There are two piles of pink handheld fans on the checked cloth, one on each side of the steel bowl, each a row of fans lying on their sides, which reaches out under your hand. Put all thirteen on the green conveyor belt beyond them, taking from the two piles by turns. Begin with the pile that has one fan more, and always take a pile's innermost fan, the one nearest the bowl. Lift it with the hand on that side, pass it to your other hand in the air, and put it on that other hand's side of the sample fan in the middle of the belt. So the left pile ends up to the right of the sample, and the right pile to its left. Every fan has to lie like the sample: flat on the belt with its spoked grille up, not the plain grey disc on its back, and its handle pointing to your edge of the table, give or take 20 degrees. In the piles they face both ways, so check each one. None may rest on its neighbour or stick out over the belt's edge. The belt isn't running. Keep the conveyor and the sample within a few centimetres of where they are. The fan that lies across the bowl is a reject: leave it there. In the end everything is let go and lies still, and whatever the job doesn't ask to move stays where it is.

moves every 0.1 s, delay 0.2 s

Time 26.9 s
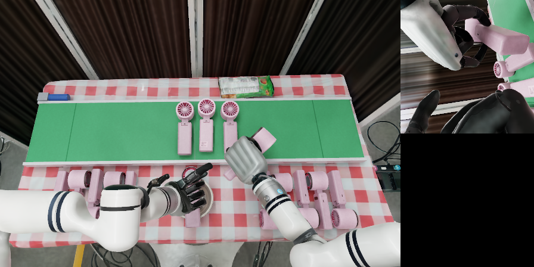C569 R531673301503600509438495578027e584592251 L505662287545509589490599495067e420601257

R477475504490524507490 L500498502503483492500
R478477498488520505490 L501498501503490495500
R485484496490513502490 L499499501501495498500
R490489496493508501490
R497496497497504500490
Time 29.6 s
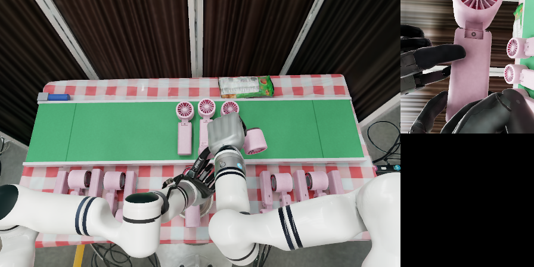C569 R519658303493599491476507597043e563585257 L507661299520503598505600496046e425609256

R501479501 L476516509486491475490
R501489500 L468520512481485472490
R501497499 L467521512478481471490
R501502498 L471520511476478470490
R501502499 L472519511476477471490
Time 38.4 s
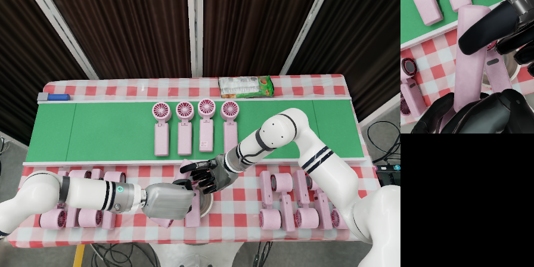C569 R490669288403502524502600501046e573609255 L484670275490598519594516469029e392612232

R500500501500500500484
hold
hold
hold
L500499500500500500528
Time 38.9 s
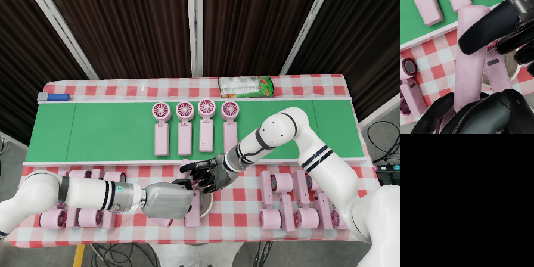C569 R490669288403502524502600501046e572609255 L484670275489598519594516469029e392611232

L500497499500500500528
R505501503499505500490 L501485497500500500517
R508502505497509501490 L503475495500500500505
R518504512493519503490 L504473496
R524505518489528505490 L504477496
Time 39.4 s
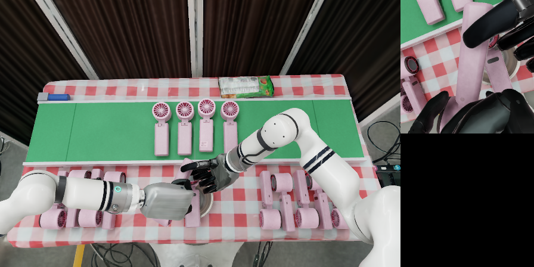C569 R491670289404502528502600499046e574610254 L484666274489598518594516469045e391609232

R529506520486532507490 L502487498
R529505521485534508490 L501496500
R529505520483535510490
R528505519482534511490
R527506518480533512490
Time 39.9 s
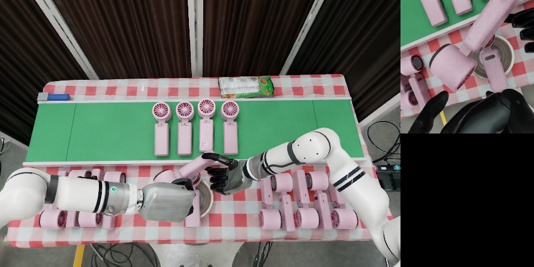C569 R506674299437509577484596476046e589617245 L485659273489598519594517469046e390604233

R526505518480532512490
R526505517479532513490
R526505516479532514490
R525506515479531515490
R525506515479530516490
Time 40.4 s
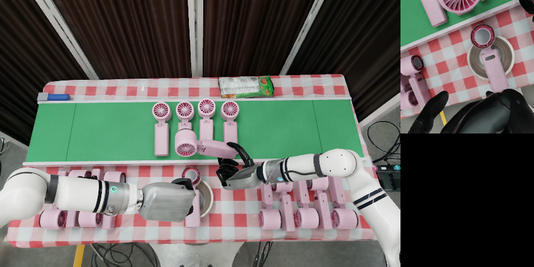C569 R520678307481532593450578462046e596623236 L485659273489598519594517469046e390604233

R525506515479530517490
R526506515479530517490
R525506515479529519490
R525505515479528520490
R525505514479528521490
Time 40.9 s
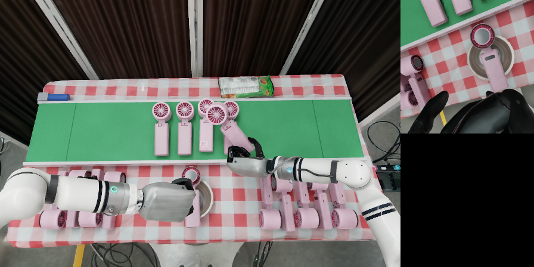C569 R535683315515570570411541478046e598629229 L485659273489598519594516469046e390604233

R524505514481527522490
R520506512485522519490
R516507510488518515490
R508513506494510509490
R503521503498504504490
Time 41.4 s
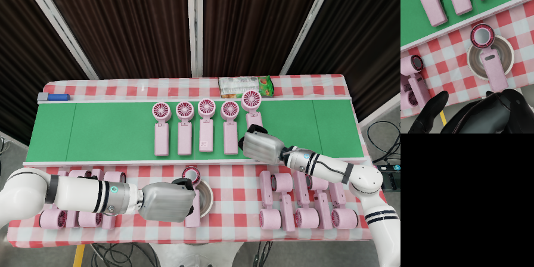C569 R546687321510593537401507511046e595634227 L485659273489598519594516469046e390604233

R498528500
R496527500
R496525500
R496522500
R496513501
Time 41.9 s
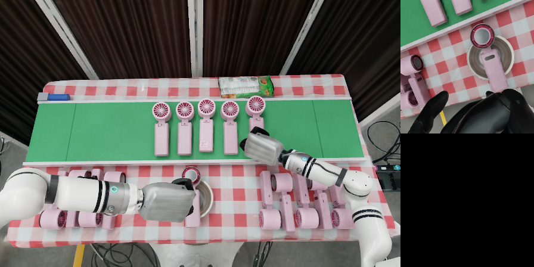C569 R548701321510593535401505515046e589638229 L485659273489598519594516469046e390604233

R496507501
R496499502501500501516
R497496501500500501516
R499497500500500501511
hold
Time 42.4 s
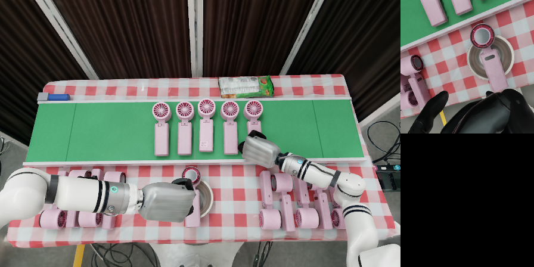C569 R546704321508594534401503515048e584638233 L485659273489598519594516469046e390604233

hold
hold
hold
R500491500
R500481500
R503473493499500499500
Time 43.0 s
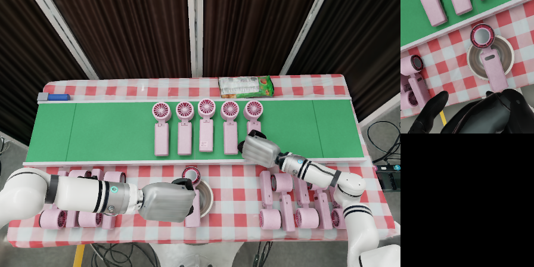C569 R546703321507594534401503515050e585638232 L485659273489598519594516469046e390604233

R505471485496499498500
R508483467491498496491
R511495452487498496491
R514508438484498495500
R515511433482499495500
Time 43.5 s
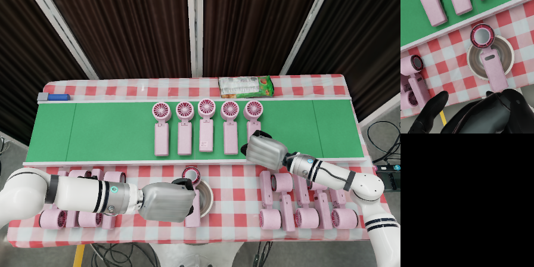C569 R547692312507597524401504513049e598635221 L485659273489598519594516469046e390604233

R514514436483499495500
R514515442485499495500
R510512459489499496500
R506508474493499497500
R502503489497500499500
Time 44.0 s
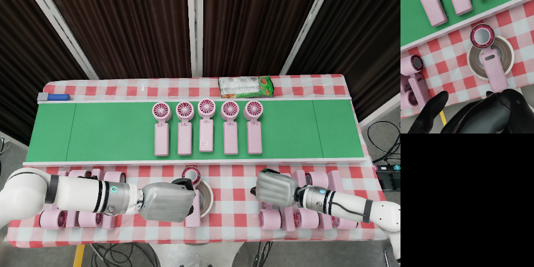C569 R554698281514599495401514509047e609628207 L485659273489598519594516469046e390604233

R502501496
R501500499
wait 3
R500508500
R500517500
R500526499 L500501502504502501524
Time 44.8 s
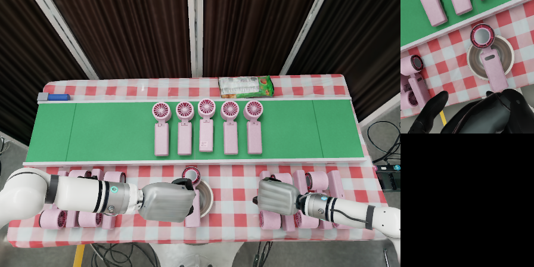C569 R555699277515598491402516509047e610627205 L485659273489598519594516469046e390604233

R499529499 L500502504508504502524
R498523499 L500504507517509505514
R497515499 L499506511525512507505
R498505500500500500464 L499507512530515509500
R499500500500500500464 L499507513532517510500
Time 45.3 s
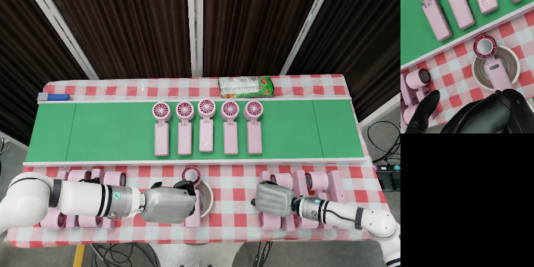C569 R555710276516598490402516509047e606633206 L485660275488592538589527464067e390604233

R499498500500499500486 L500506511532519510500
R500499500500500500486 L501506510532520510500
R499490501500500500486 L502505508530521511500
R499480501 L503505506529522511500
R498466502501499500490 L504505504529523511500e499511493
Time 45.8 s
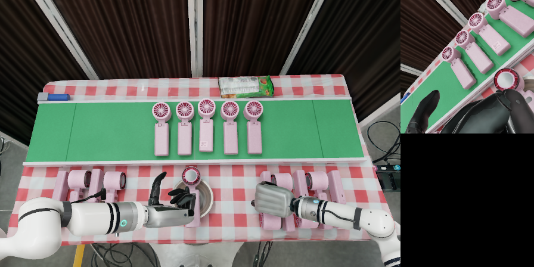C569 R555710276516598489402517509028e607632206 L486663281499549587565567463068e389606230

R497458502501498499490 L504506502528524511500e498510493
R485455502502490499490 L504506500526524511500
R473457501503484498490 L504507499525524510500
R455460500504475499490 L505507497524525510500
R446463500505469498490 L503507497523525510500
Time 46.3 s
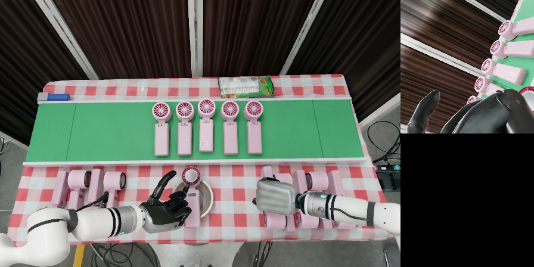C569 R550691276518598492402518498028e609623212 L490665281538503592536592482068e389609229

R441462500505467498490 L504506496521523509500
R442461500506467497490 L503506496518521508500
R445463501505470497490 L503504496513515505500
R449465501505473498490 L500503499507508503500
R463475501503481499490 L500501499503504501500
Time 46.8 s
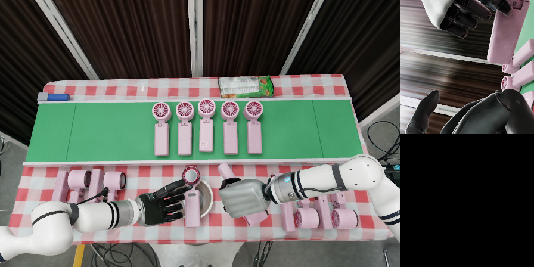C569 R525674276522597511415525453028e602615233 L492668279571483569519598505068e390606231

R476483500501488499490
R489493500501495500490
R494497499
R498499499
R498499501
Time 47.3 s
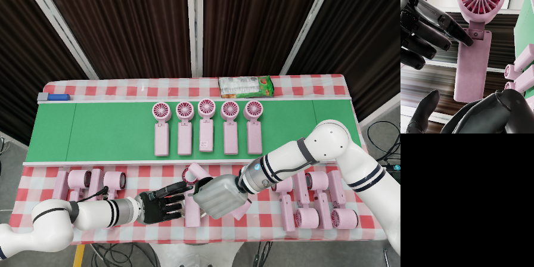C569 R512665276521596520429528435028e590609247 L492669279574481564518598508068e390606231

R498499501
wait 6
L506500505
L511499510
L519496513
L522494516501501500500
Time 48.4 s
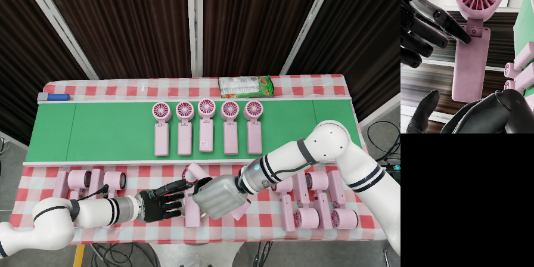C569 R512665276520596520429528435028e590609247 L493669281574481564518598508068e391606233

L519495512
L513497507
R500499500 L506498502499501500460
R500497500 L503496501499501500460
R500497500 L502497500500500500478
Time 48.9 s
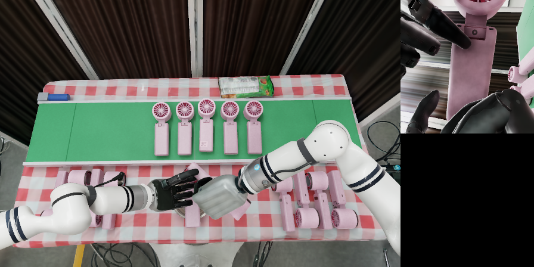C569 R512665276520596520429528435028e590609247 L500667286575481563518598509051e396607239

R501499500 L502498500500500499486
L501499499500500499486
L501499499500500500486
hold
hold
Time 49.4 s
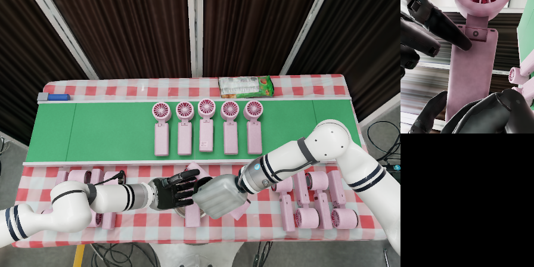C569 R511664276520596520429528435028e590609247 L500666286575481563518598509045e397606240

hold
hold
R500498499500500499527
R499497499500500499527
R496486498500499500517 L496502503497496499490
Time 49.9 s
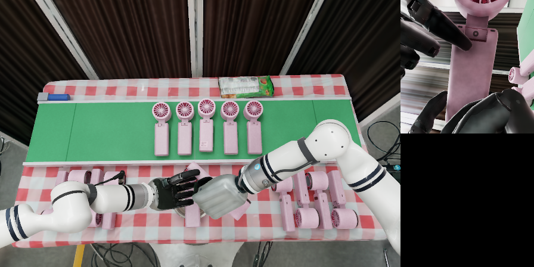C569 R512664276520596520429528435029e590608247 L500666286575481563518598509045e396606240

R495476496500500500505 L491503507494493498490
R494474495 L480506513487484496490
R495478496 L471508519481477495490
R498488498 L465511522478473493490
R500496499 L463511524477470491490
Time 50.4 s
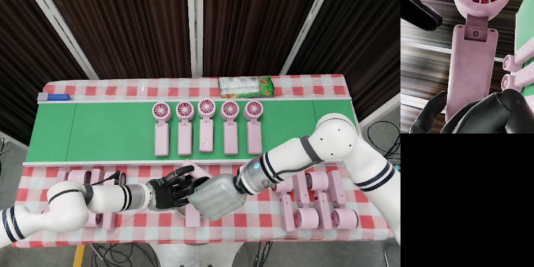C569 R510656274520596519429528435044e589605248 L495668290563488577521598498045e395607238

L464512523477469489490
L466511522477469488490
L468511520477470486490
L469511518477471485490e497515488
L470512517477471483490
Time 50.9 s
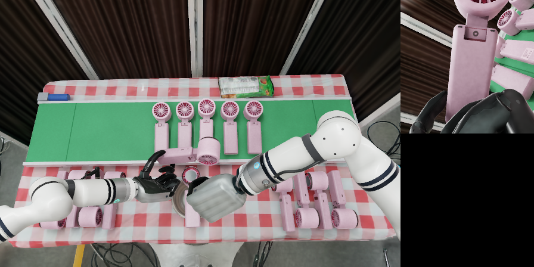C569 R509653274520596520429528435044e589603248 L475675302510523597549583475045e392610232

L472511517477471482490
L474511515477472481490
L476509515478473480490
L477510514477474478490
L479509514477475477490
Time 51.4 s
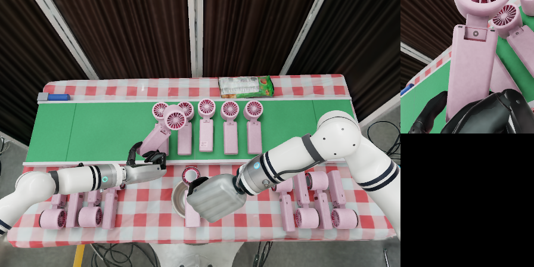C569 R509653274520596520429528435044e589603248 L461681310478563575584551481045e392616229

L481508512477476476490
L483506512478477475490
L488506510483482479490
L492506508487487483490
L498515503492494490490
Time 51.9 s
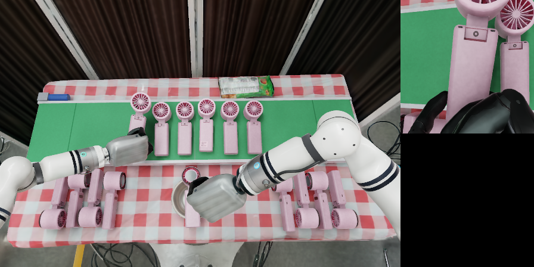C569 R509653274520596520429528435044e589603248 L450685317486592536599511508045e396623229

L500521502497498495490
L504527499
L504529499
L505527499
L505523499
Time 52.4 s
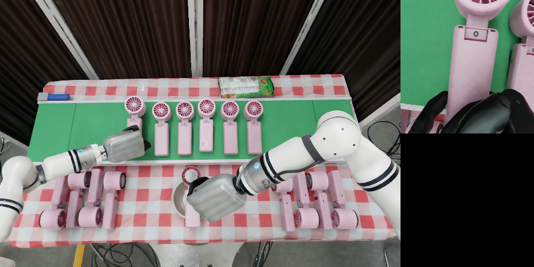C569 R509653274520596520429528435044e589603248 L448697318493595529599504514045e403629233

L504514500
L504508499
L503501500500500499519
L502498500500500500519
L501498500500500500512
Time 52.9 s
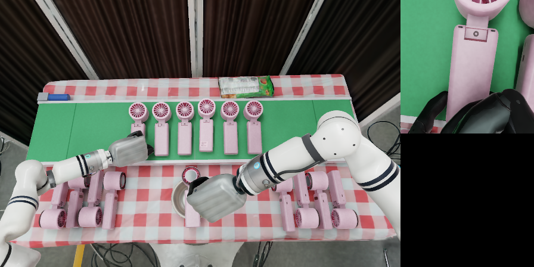C569 R509653274520596520429528435044e589603248 L449704318493596528599503513045e409632236

L496501499
L497502499
L497501499
hold
hold
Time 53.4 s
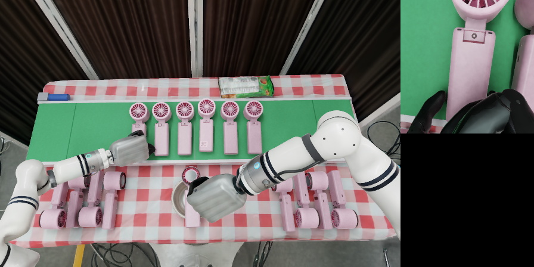C569 R509653274520596520429528435044e589603248 L449703318494596528599502513053e409632236

hold
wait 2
L500491500
L500482500
L495470494499500501500
L491465486496500503500
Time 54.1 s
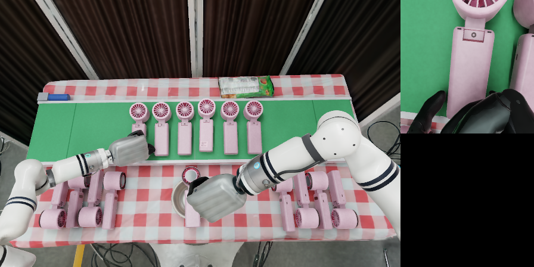C569 R509653274520596520429528435044e589603248 L450700318494596528599502513053e404629233

L481475469491500507490
L474487454487501509490
L468503442484500511500
L467510439482500511500
L469519442483500511500e485482480
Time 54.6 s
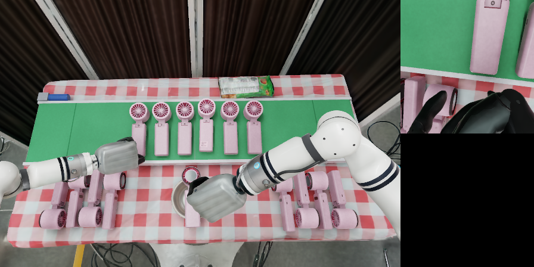C569 R509653274520596520429528435044e589603248 L443690302487599511599512512049e391619225

L472522448486499510500e490490482
L481518463491500507500
L487512478494500505500
L496505491498500502500
L499502497
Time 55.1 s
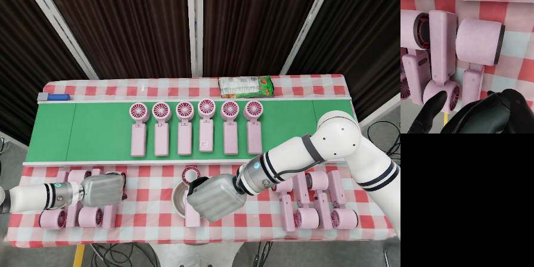C569 R509653274520596520429528435044e589603248 L431698278472595486595529508049e384610217

hold
hold
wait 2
L501508501
L501516501
L502524500
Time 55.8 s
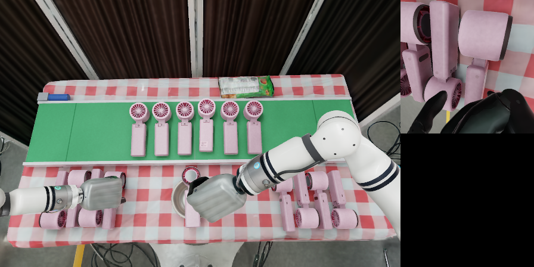C569 R509653274520596520429528435044e589603248 L430700276471594486595531508049e384611216

L503528500
L503523499
L504516498
L503506499499500499463
L502500499499500500463
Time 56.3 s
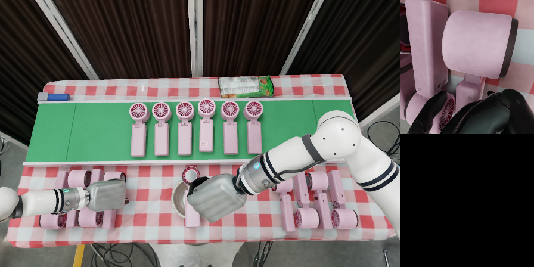C569 R509653274520596520429528435044e589603248 L429710276470594486595531508049e387617217

L502498500500500500484
L501499500500501500484
L500490501500500500484
L501480501
L501467502
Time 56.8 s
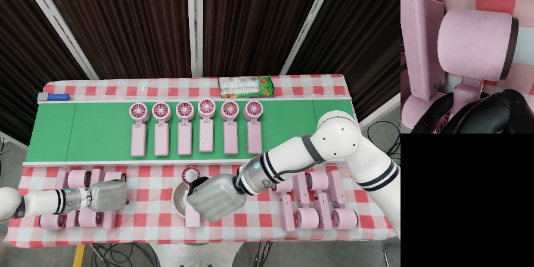C569 R509654274520596520429528435044e589603248 L430711276471594485595531507030e387617217

L500460502500499499490
L506462504499491496490e492481491
L512467504497484494490e493486488
L521477506495477489490
L526483509494471485490
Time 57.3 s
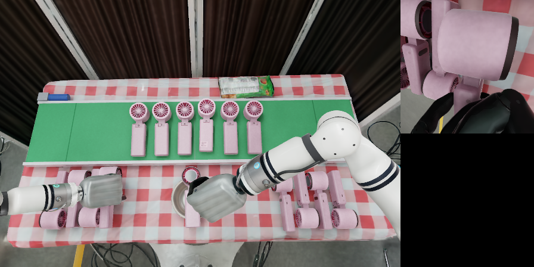C569 R509654274520596520429528435044e590603248 L433693276478595478595526518030e383609214

R495500500503499503524 L529486509493469481490
R490499500506498507524 L531485509493469478490
R478497499514498515514 L531484509492470476490
R468495499521498520505 L531483509492471474490
R462492499526500524500 L529482509493473472490e508530474
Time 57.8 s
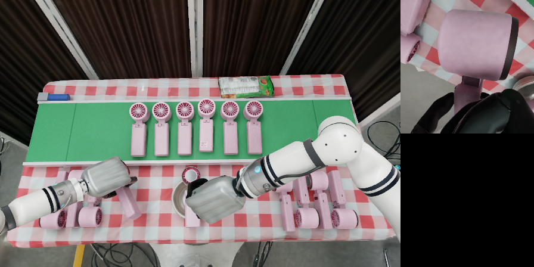C569 R505653274510595530428528436064e592610244 L448685281527590466577502564030e382612205

R460489500528502526500 L529481509493474470490
R462487500529506525500 L528478510494476468490
R464486501529510524500 L527477509494477467490
R470485501528514520500 L526476509495479466490
R476487501524516517500 L525475509496480465490
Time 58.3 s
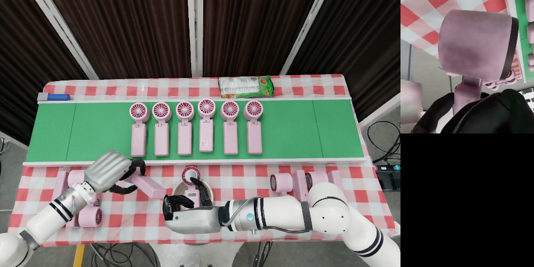C569 R486648274478564574414524454064e595634226 L461675285580557481535481592030e391628192

R484489501517512511500 L521475508497483466490
R491494501509509507500e492510484 L518476507499486468490
R496495501505504503500e504497501 L512482505500490477490
R499498500 L508487503500494485490
R500498501 L505493501500498493490
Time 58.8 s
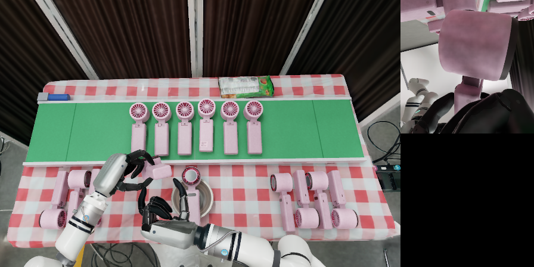C569 R479645274484539591405517476064e587649209 L470666289599512503500477597030e410646179

L503496500501500497490
L502497500
L501497500
L501497500
L501497500
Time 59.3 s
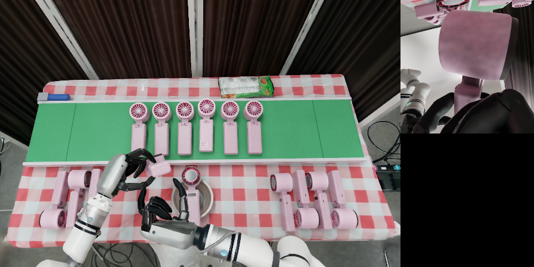C569 R479644274484539591404517476064e588648210 L471664289600503506494477597030e416649177

L501497500
L501498500
hold
hold
hold
hold
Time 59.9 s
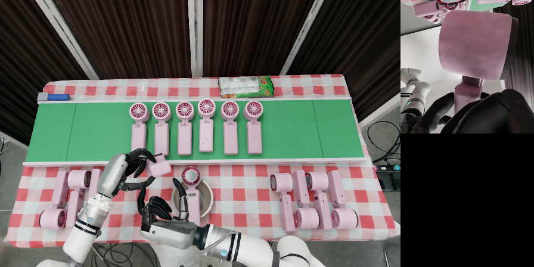C569 R479644275484538591404517476064e588648210 L472663289600502506494476597030e417649177

R499503506
R499505513500501501500
R498509520
R496510523e499493521
R496507517e500493519
R498505511
R498501504499500500460 L500499500
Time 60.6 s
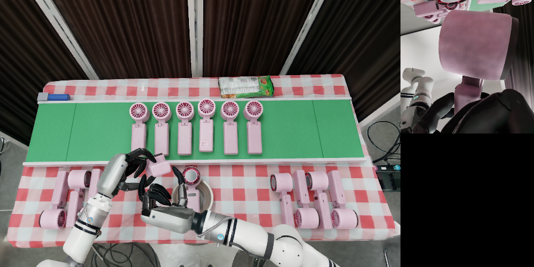C569 R478648283485537591404517477064e588647215 L472663289600502506494476597030e416649177

R499499501499500500460 L500497500
R499497499501500500479 L500498500e493497501
R499499498500500500481e503496503 Le494497501
R499500498500499500481e503496503
R499500499500499500481
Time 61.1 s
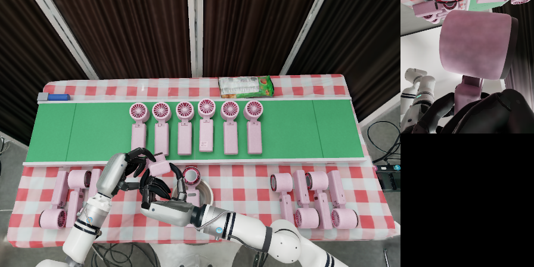C569 R477648285485539591404516478049e587646218 L472662289600502507494476597030e416648177

hold
hold
hold
hold
L499500500500500500528
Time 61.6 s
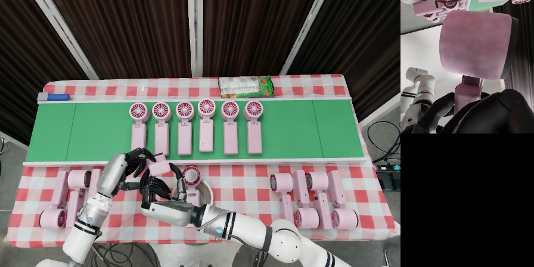C569 R477648285485539591404516477049e588645219 L472663289600502506494476597030e415648177

L497500500500500500528
R505502502503501497490 L485500499500500500517
R511502509507503494490 L473501499499499500505
R521506516515504486490 L471501499
R528510520521504480490 L476500498
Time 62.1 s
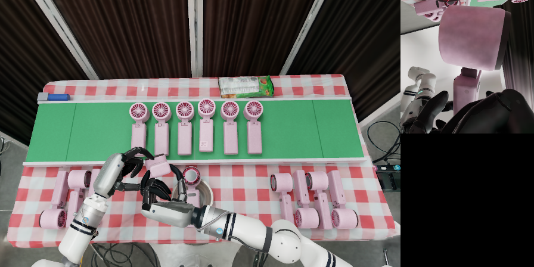C569 R478649285486537592404519478049e589644220 L468662289600501506494476597046e413647177

R533512524525503474490e514487501 L486501499
R534514524526502470490 L494502500
R536515524526500467490
R536517522524498466490
R534516520523495465490
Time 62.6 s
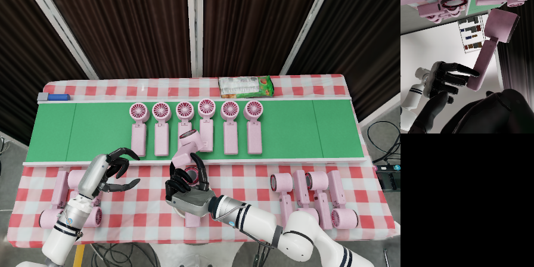C569 R494657296498500600425566499049e596636223 L461662288600502507494477597046e409644176

R532516519521494464490
R533517519519494463490
R533518518518493463490
R534517517516492462490
R535517517514492461490
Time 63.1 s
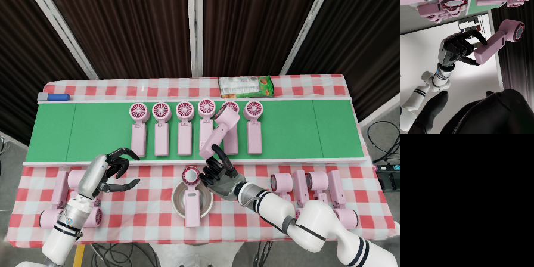C569 R511667305477472593478595523049e600626228 L460662288600502507494477597046e409644176

R535516518511492461490
R536517517509492460490
R538515516507493460490
R540515516505494459490
R542513515502495459490
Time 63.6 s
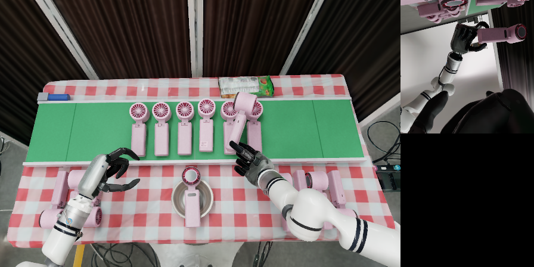C569 R527676311448481583533586540049e597614239 L460662288600502507494477597046e409644176

R542512514500496459490
R544510512496499459490
R544510510494502460490
R543507508492504462490
R543506505490506463490
